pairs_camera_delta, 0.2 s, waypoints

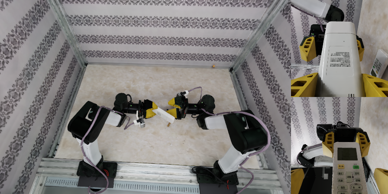R 124 57 784, -100 -4 3, 1 55 83, 91. L 50 68 796, 100 7 -3, -2 58 81, 53. Camera 872, -1 -53 -85

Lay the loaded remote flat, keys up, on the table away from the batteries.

R: position x=+0 y=+0 z=+1 rotation rx=+0.3 ry=+0.3 rz=-0.1 grip=+1 | L: position x=+0 y=-5 z=-13 rotation rx=+2.3 ry=+1.9 rz=+0.9 grip=-15
